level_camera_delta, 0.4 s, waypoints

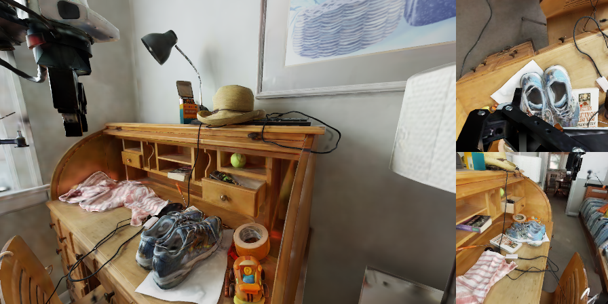R -289 28 307, -2 100 2, -60 -3 80, 87. Camera 438, 0 19 98, 100 -1 0

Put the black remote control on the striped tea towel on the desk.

R633554605511528472500
